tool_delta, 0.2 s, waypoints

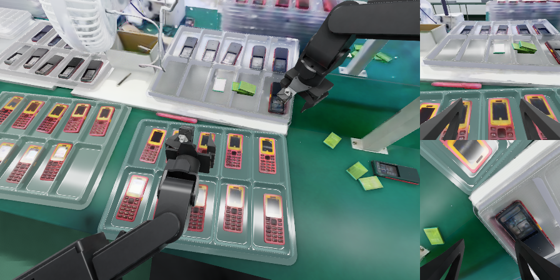R 248 413 367, 1 100 4, -61 -2 80, 61. L -35 420 257, 16 26 95, 99 0 -17, 70. Base. Camera 529, 0 86 50, 100 0 0

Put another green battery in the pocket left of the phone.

R486453515501501490501 L500500501500500500501
